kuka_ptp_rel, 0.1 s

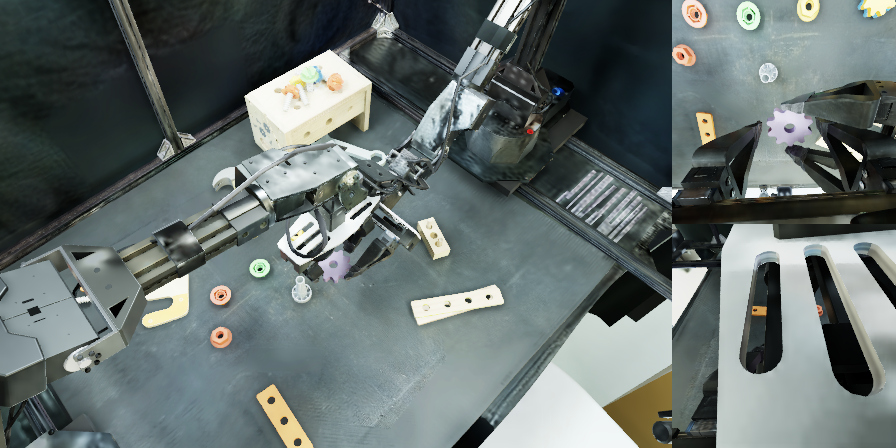R joints 2 1 49 1 -27 0, -16 -12 128, -3 91 -40, 100 3 -1, 53. L joints -2 26 -16 3 80 -95, -12 -7 125, 7 1 -100, 3 -100 -1, 62. Camera -273 230 765, 40 -38 -84, -69 -73 0

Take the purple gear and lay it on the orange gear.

R: PTP_REL {A1 0.06, A2 1.46, A3 1.98, A4 0.00, A5 -7.18, A6 -0.03}
R: GRIP(12.4)
L: GRIP(62.6)
